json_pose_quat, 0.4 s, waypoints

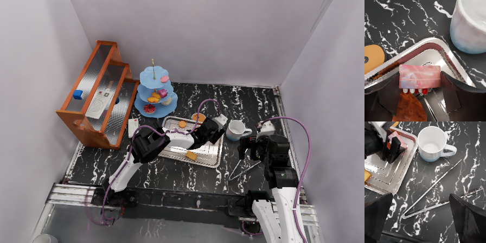R 215 -271 207, 82 18 -53, 22 -98 0, 91. L 380 -136 40, 74 -46 -50, -59 -79 -15, 63. Camera -198 8 973, 56 2 -83, 7 -100 2
{"right": {"position": [0.215, -0.271, 0.207], "rotation": [0.052, -0.870, -0.098, -0.480], "gripper": 0.091}, "left": {"position": [0.380, -0.136, 0.040], "rotation": [0.097, 0.808, -0.309, 0.492], "gripper": 0.063}}

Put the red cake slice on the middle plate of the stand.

{"right": {"rotation": [0.052, -0.870, -0.098, -0.479]}, "left": {"position": [0.383, -0.139, 0.071], "rotation": [0.100, 0.804, -0.303, 0.502], "gripper": 0.058}}
